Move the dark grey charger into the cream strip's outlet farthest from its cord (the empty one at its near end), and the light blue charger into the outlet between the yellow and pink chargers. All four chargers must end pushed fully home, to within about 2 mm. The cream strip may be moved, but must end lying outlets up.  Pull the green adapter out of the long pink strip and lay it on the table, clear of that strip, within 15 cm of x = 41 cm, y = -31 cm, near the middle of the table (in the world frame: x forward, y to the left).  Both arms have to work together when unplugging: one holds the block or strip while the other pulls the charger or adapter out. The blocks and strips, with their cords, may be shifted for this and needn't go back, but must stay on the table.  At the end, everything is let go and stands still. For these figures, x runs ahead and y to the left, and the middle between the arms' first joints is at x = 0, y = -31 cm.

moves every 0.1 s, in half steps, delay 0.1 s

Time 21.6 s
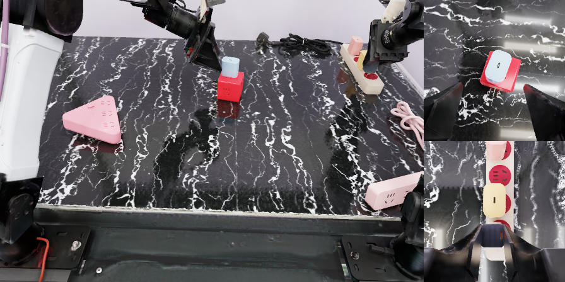C544 R610601434502565576600498499028 L506591418589546503504497400087

R466724324407504511490 L512470487503514489500
R467724323407506511490 L511474491504510490500
R466724324408506512490 L507480496501506493500
R467724323408506512490 L504492496
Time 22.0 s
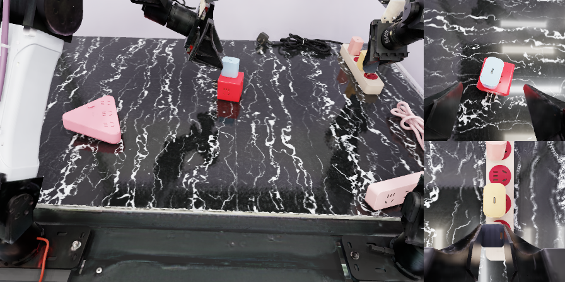C544 R610601434502565576600498499028 L507588416590543498499498400087

R467724323408506512490 L501496499
R467724323408506512490
R467724323407506511490
R467724323406506512490
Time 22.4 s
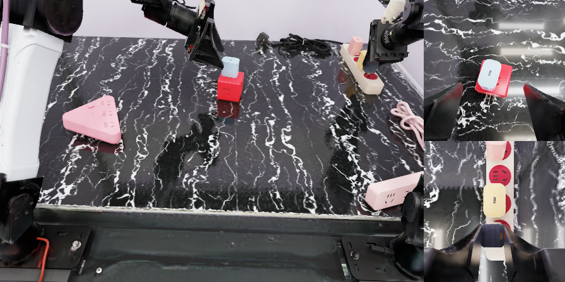C544 R610601434502565576600498499028 L508587416591541497498498400087

R467724323406506512490
R467724323406506512490
R466724324406506512490
R467724323406506512490
R467724323406506512490
R467724323406506512490
R467724323406506512490
R478660369430504510490
R491596414454504508490
R500538456475504506490
R510486498494504503490
R508482497496504507490
R508480494496506510490
R510474493500506514490
R511468494503506517490
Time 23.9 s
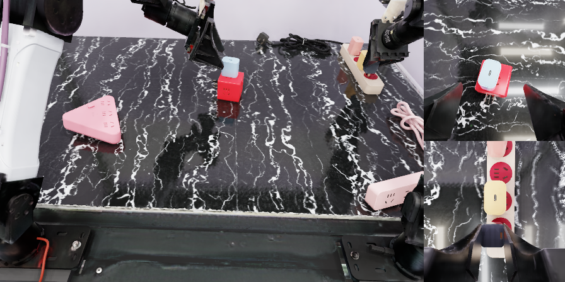C544 R610601433500567574600500499028 L508587416591542497498498400087

R510468496505506513490
R507468498503506508490
R504468501503504506490
R501468501504504504490
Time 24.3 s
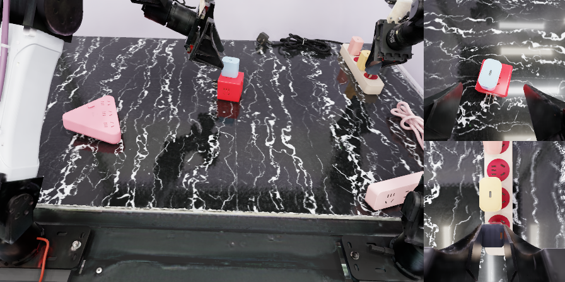C544 R611601433499567574600504498028 L508588416591542497498498400087

R494466503504504504490
R489466503504504504490
R489468503
R493468502
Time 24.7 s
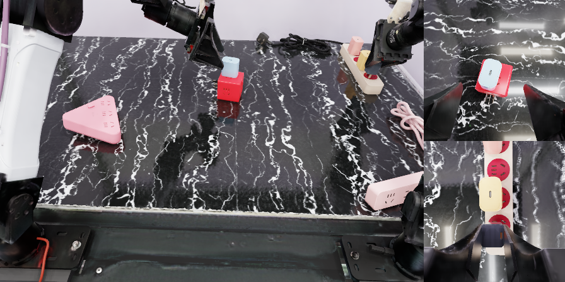C544 R610601433498567574600506497028 L508588416591542497498498400087

R499470501
R504474501
R507476501
R510480501
R504480504
R504478504
R504478504
R503478503
R503478503
R504480504
R503480503
R503480503
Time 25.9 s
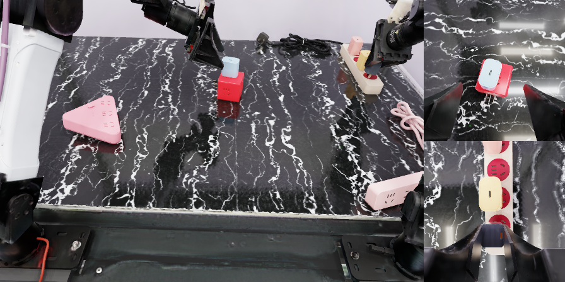C544 R610601433498567574600507497028 L508588416591542497498498400087

R503480503
R503480503
R503480503
R503482503
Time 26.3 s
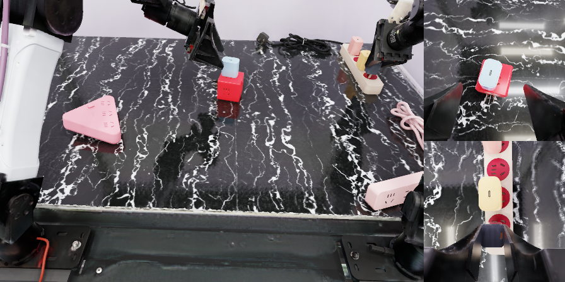C544 R610600432498567574600507496028 L508588416591542498498498400087

R502484504
R503490503
hold
hold
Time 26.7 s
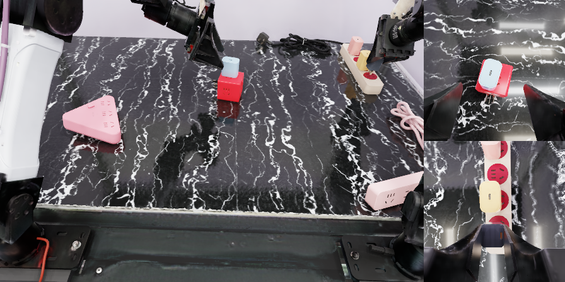C544 R611598433498566576600507496028 L508588416591542498498498400087

R500506500
R500504500
R500504500
R500504500
R500504500
R500504500
R500504500
R500504500
R500504500
R500508503 L504494504499474504500
R500510506 L510486507496448507500
R500516506 L512480508493416510491
R500522506 L522466515493396510491
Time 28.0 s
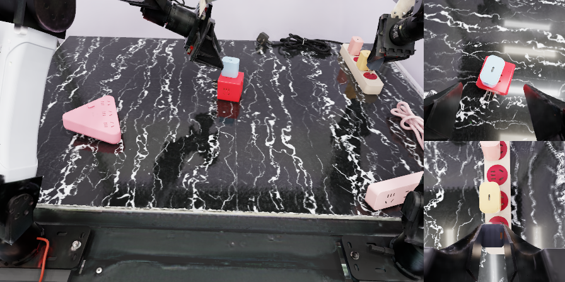C544 R611597433499565576600507496028 L507587415588546512515496401085

R499528504 L523464528495384511488
R499534504 L515472536493378510494
R500536506 L500488541489370512494
R500538506 L485502536485366513500
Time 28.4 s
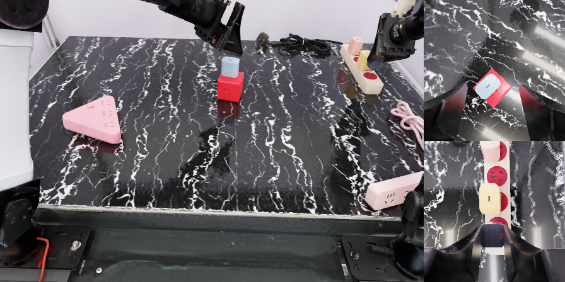C544 R611597434499565576600506496028 L514579416573550546554498416073

R499540504 L478502532486370515500
R499542504 L477494530490376513500
R500542503 L470518526490408513500
R500542503 L457554517486438515500
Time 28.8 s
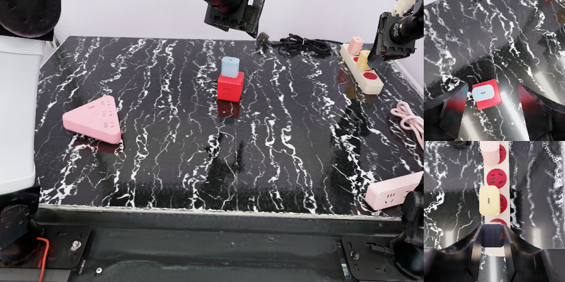C544 R611597434499564577600506496028 L518570419541552575589497454072

R501542501 L452574507486462517500
R503540503 L461564507489476514500
R497560489486498498490 L473550508495484511500
R489572476480498495490 L479546508493488510500
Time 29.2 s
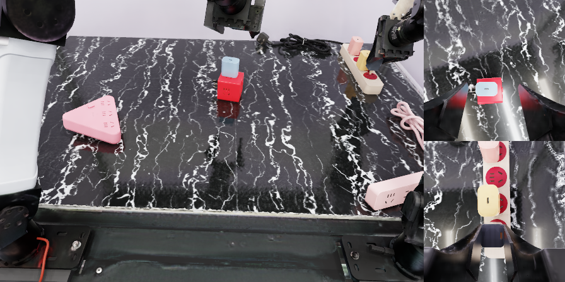C544 R611599434499565576600507496028 L515573419525556579596498471072

R483600454467498494490 L483544506495492509500
R478628433456498494490 L489536503496496507500
R470664397441498499490 L492516503
R464694367428498503490 L494504500
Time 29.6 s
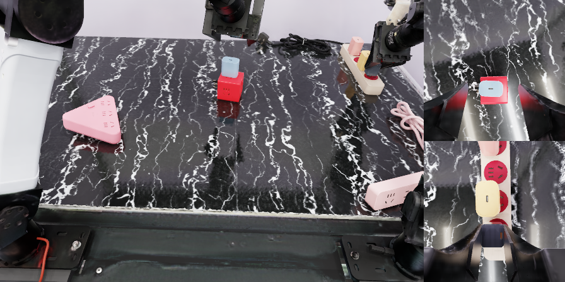C544 R611603434500568574600503497028 L514578420520559578597501474072

R462710345420500506490 L497502500
R456726329411500509490
R456724329410500508490
R457724330411500507490 L503496500
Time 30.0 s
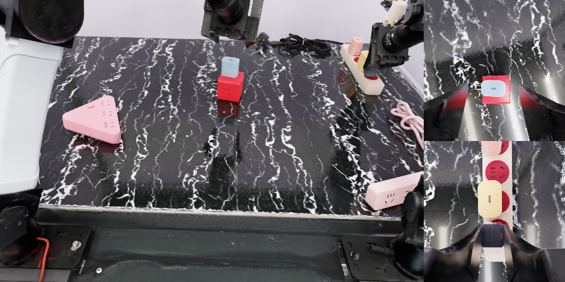C544 R611603434501567574600501498028 L513579420520559578597502474072

R457722330412500508490 L503494500
R459722328411500509490 L504494501
R459720331413502511490 L504492501
R459718328413502514490 L504492501
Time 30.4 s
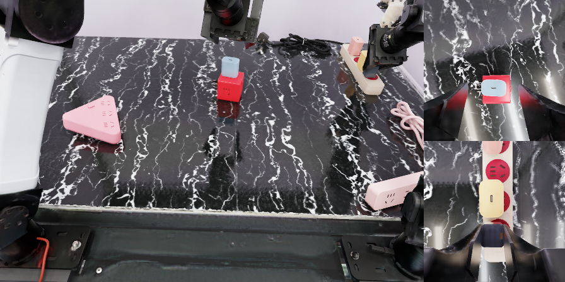C544 R610604434503568574600498498028 L513579420520559578597502474072

R459716328413502514490 L503494500
R459716328413502514490 L503494500
R459716328413502514490 L501494499
R459716328413502514490 L501496499
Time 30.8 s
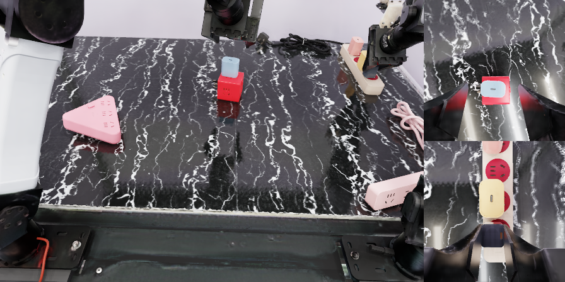C544 R610604434503568573600497498028 L513579420520559578597502474072

R459716328413502514490 L501496499
R459716328413502514490 L501496499
R459716328413502514490
R459716328413502514490
R459716328413502514490
R459716328413502514490
R459716328413502514490
R459716328413502514490
R459716328413502514490
R459716328413502514490
R460716330413502514490
R459716328413502514490
R459716328413502514490
R459716328413502514490
R459716328413502514490
R459716328413502514490
R459716328413502514490
R459716328413502514490
R459716328413502514490
R459716328413502514490
R459716328413502514490
R470658375435502510490 L497496500501510499500
R482602420459502505490 L493494502501520496500
R492546465482500502490 L484492502504544493504
R503492508504500498490 L480490506508564488500
R503496506 L479496508512586484508
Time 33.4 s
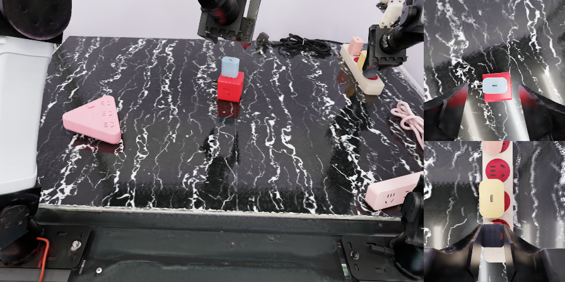C544 R610604434503568573600497498028 L511579419529559575593500464073

R502498504 L487500507515602478506
R499498504501500499517 L499512501516614477508
R499498504501500499517 L505524491518622475505
R499498504501500499515 L509544481518626475506
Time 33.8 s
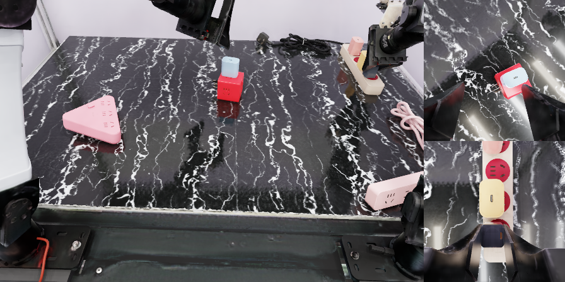C544 R610604434503568574600497498042 L501578422565551556568495426084

R499498504 L509572476514628477500
R499484504 L506600473511624480500
R503472503 L501600467507618479500
R503440500500502500500 L499582458502598480500
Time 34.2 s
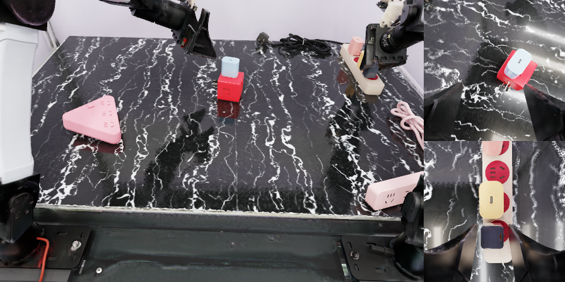C544 R611602435504567575600497498043 L499589425589543518520500402086

R501416496497502503500 L499566452498578482500
R498414490 L501548443490552485500
R498418484497500506500 L503532445486532489500
R492446479496500504500 L503524453481518491500
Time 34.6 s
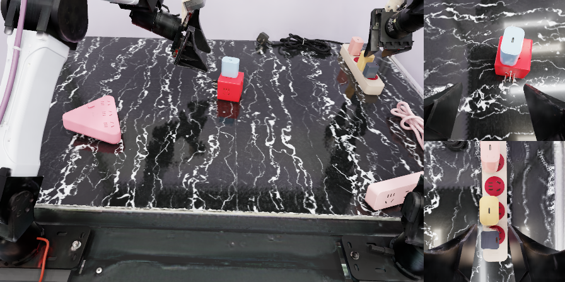C544 R612592438504565576600497498043 L498594423592539493490506401086

R492474476494500506500 L503520467483512492500
R492494476492500506500 L504518476483508492500
R494496480494500506500 L504518479481506493500
R494494483496500504500 L502520483483504495500
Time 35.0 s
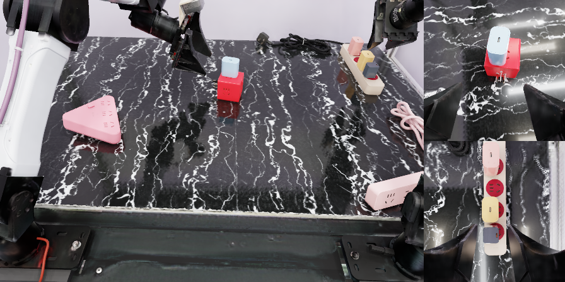C544 R611590436503567575600497498043 L499594420592537489487504401086

R495490487 L501518487486502498500
R497490489 L500512494491500497500
R497488492 L500500500
R500492494 L500494503
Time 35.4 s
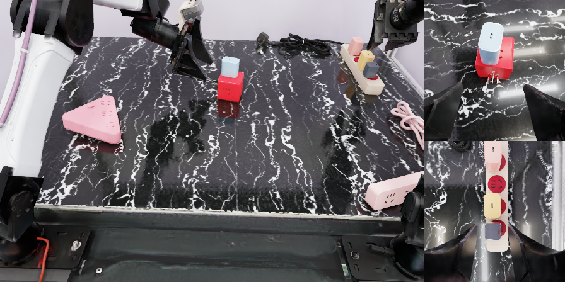C544 R610589435502567574600499498043 L499597418593535485485498401086

R501498496 L499496504
R501506499 L499496504
R501510499 L499498504
R499510499
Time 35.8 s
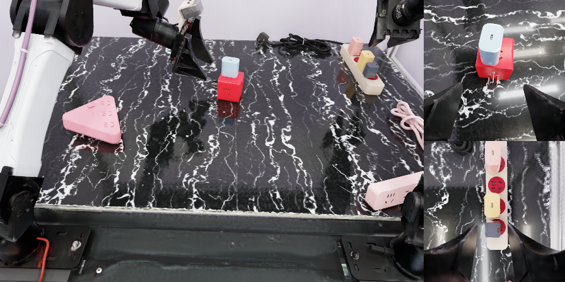C544 R611587435502567575600499498043 L499597418593535486485498401086

R499510499
R499510499
R499510499
R499510499
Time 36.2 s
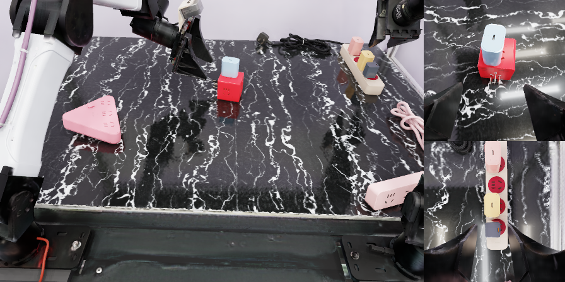C544 R611587435502567575600499498043 L499597419593534486486499401086

R499510499
R499510499
R499510499
R500510500
R500508500
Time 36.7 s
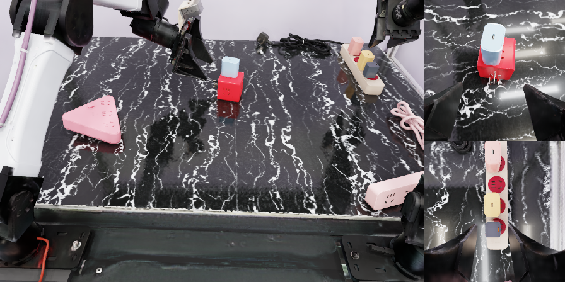C544 R610587435502567574600499498043 L499597419593534486486498401086

R500506500 L500496500
R500506500 L500496500
R500504500 L500496500
L500496500
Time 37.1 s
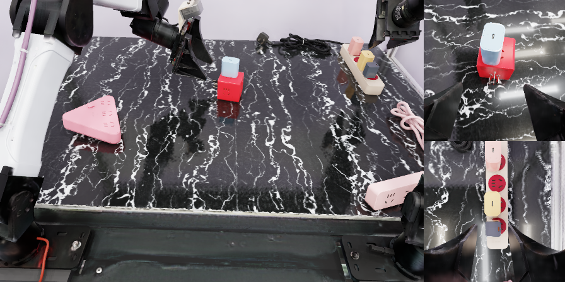C544 R610588434502567574600499498043 L499597418593534486486498401086

L500496500
L500496500
R479500499500492500500 L503506500501504499500
R457500495500484500500 L506514500500506494500
R402496487500462500500 L513536498500512489500
R355486481501444499500 L520556499498518482500
R311466478506426500500 L524564498497518480500
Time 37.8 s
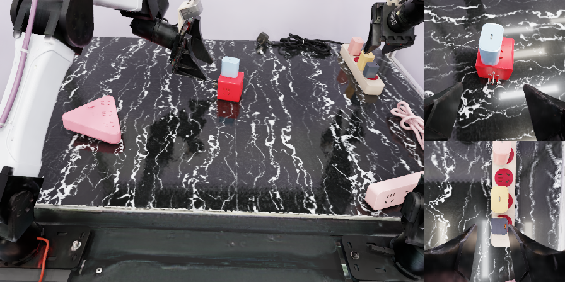C544 R605592433497570572600500504043 L499597419593533485484499401086

R293446474508418500500 L524568489493516485500
R293442469510414501505 L526552478491510489500
R300452461506414500505 L535524484497508489500
R299464456503414500505 L549516486500506492500
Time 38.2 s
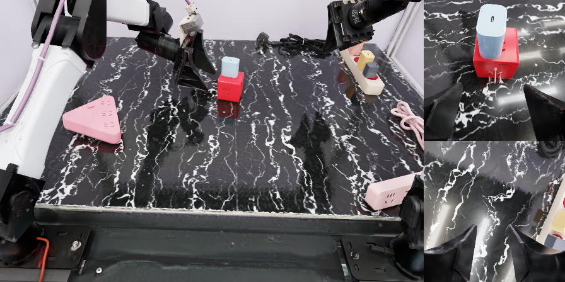C544 R570588430466568565589501546048 L501606419594528480479498402086

R295466454501412501500 L562518481498506493500
R294458462503412503500 L563512480498506493500
R297466464503412503500 L555500486501506493500
R308488458496416502500 L537488496504504493500
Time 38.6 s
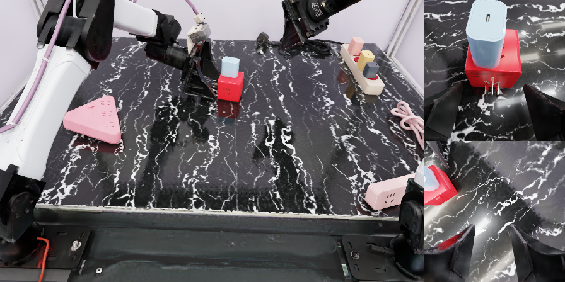C544 R543583426445566550566499575049 L507611416594528478478495403086

R318506451490420499500 L521480504506502494500
R357510453490434499500 L514482502503502494500
R396506456490448499500 L513484498
R448504462490468499500 L511486497
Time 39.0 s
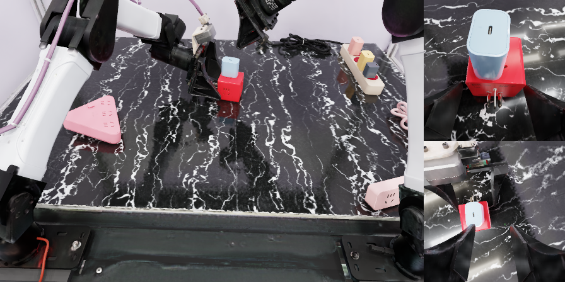C544 R512582421430567525532499595049 L509611416594527478478497402086

R481500476492482500500 L510486496
R500502483493490502500 L510488496501502496460
R498502487494492503500 L508488494501502496460
R497500492494492503500 L504510493499502501470
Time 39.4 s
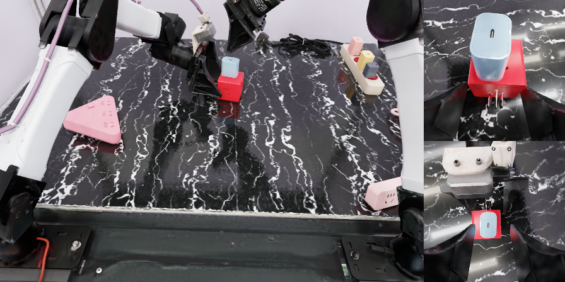C544 R510582419429568520527500596049 L509610417594526478478497402068

R498500493494494503500 L500530492496500507487
R500500494496496502500 L494548492493498513486
R501502496 L487564490491496519486
L488564492491496519490
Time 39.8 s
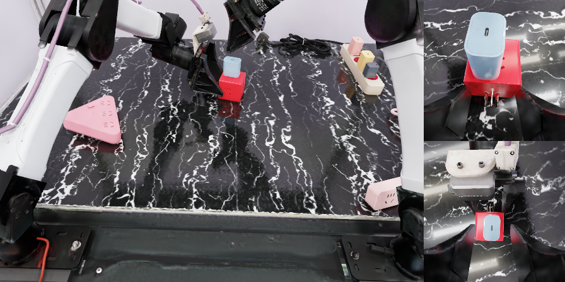C544 R510582418428567517524502597049 L510610416594526478478497403060

L488562492491496516490
L488562492492496517490
L488562492492496517490
L488562492492496517490
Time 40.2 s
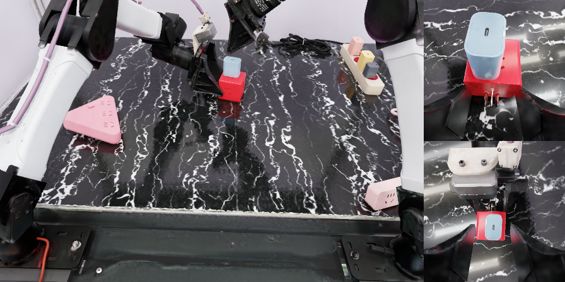C544 R510582418428567516524502597049 L510610416594526478478497403060

L488562492491496516490
L488560492492496517490
L490558493493496516490
L490556493492496514490
R499514504501502501500 L490556493492496514490
R497528506501506501500 L490556493492496514490
R497556506500508500500 L490556493492496514490
R499580501499510499500 L490554493492496514490
R497568503501508499500 L490556493492496514490
R496550507506506500500 L490556493492496514490
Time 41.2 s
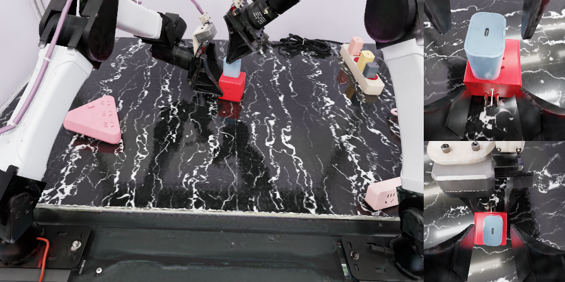C544 R510590418428568516525504597049 L510610416594526478478497403060

R496522510508506500500 L490554493492496514490
R497514509506506500500 L490556493492496514490
R500510503 L490554493492496514490
R500506500 L490556493492496514490
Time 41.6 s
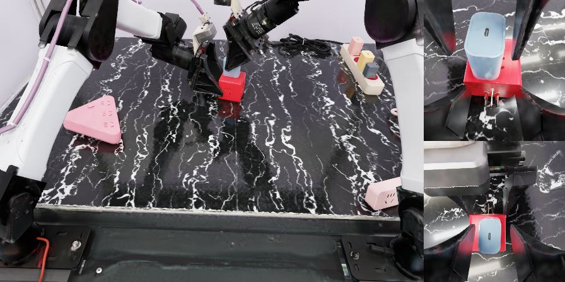C544 R509594419427566518526502596049 L510610416594526478478497403060

R501508496 L490554493492496514490
R501510496 L490556493492496514490
R503508494 L490554493492496514490
L490554493492496514490
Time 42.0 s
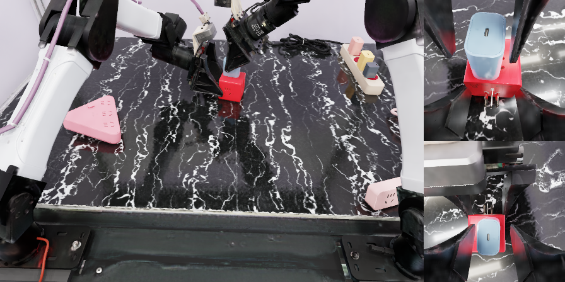C544 R510596419428567519528503596049 L510610416594526478478497403060

R501492501503502497465 L490556493492496514490
R500488503503500500465 L490556493492496514490
R499486501503500500475 L490554493492496514490
R502486507506500500488 L488556492492496514490
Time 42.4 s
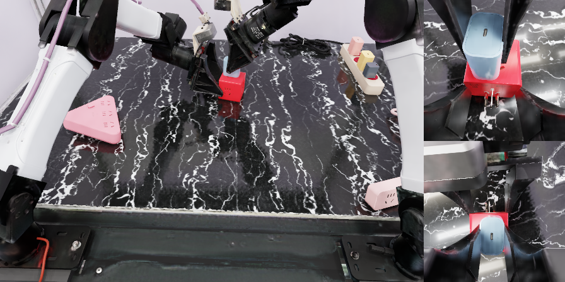C544 R510597418429568518529505596027 L510610416594526478478497403060

R500486508506500500487 L490556493492496514490
R502486507506500500487 L491556492492496514490
R500486506506500500490 L490556493492496514490
R500488506 L490554493492496514490
R500488506 L490554493492496514490
R500488506 L490554493492496514490
R499488504 L491554492492496514490
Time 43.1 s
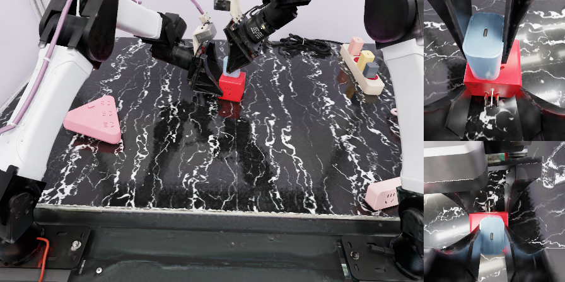C544 R510597418429568519529504596028 L510610416594526478478497403060

R497488506 L490556493492496514490
R496488504 L490556493492496514490
R496488504 L490556493492496514490
R496488504 L490556493492496514490
R499488504 L490554493492496514490
R499488504 L490556493492496514490
R496488504 L490556493492496514490
R497488503 L490554493492496514490
R497488503 L491554492492496514490
R497488503 L491554492492496514490
R497490503 L490556493492496514490
R497490503 L490554493492496514490
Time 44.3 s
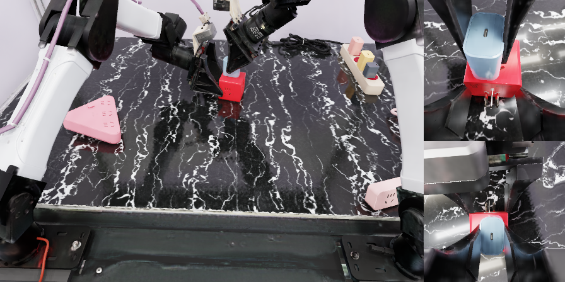C544 R510597418429568519529503596028 L510610416594526478478497403060

R497490503 L490556493492496514490
R497490503 L491554492492496514490
R497490503 L490554493492496514490
R497490503 L488556492492496514490
R497490503 L478588485487494526490
R497492503 L465620478481490537490
R493472510509498505490 L457644470477488544490
R488454516513496510490 L448668465473488552490
R485434522519496512490 L448666465473488552490
R479416527523494516490 L450664463473488552490
R477400530529494519490 L450664463473488552490
R474386533533494523490 L448664465473488552490
R471374536537492524490 L448664465473488552490
R471370539537492524490 L450664463473488552490
R486412520519494515490 L450664463473488552490
R507486493490496504490 L450664463473488552490
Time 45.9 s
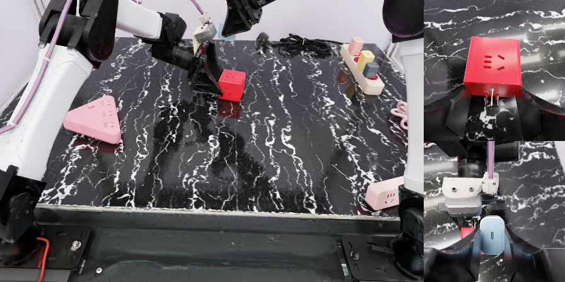C544 R505570425421552533527481594027 L510610416594526478478498403060

R515558481472498495490 L450664463473488552490
R519590480464500491490 L450664463473488552490
R515596478463500490490 L450664463473488552490
R511594480466500490490 L450664463473488552490
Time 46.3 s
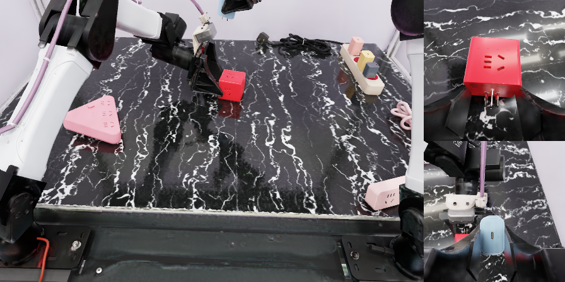C544 R506562426419547535526477594027 L510610416594526478478498403060

R509592481467500491490 L450664463473488552490
R508594483467500491490 L450664463473488552490
R508592483469500492490 L450664463473488552490
R507586487472500492490 L450664463473488552490
